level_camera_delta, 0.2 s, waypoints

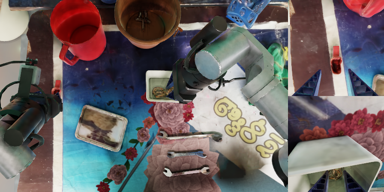R 104 814 97, -24 96 -18, 2 -18 -98, 25. L -241 775 87, 4 88 48, 100 0 -9, 45. Camera 848, 3 99 10, 100 -4 0

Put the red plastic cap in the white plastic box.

R499459504501500501499 L500500500500500500499
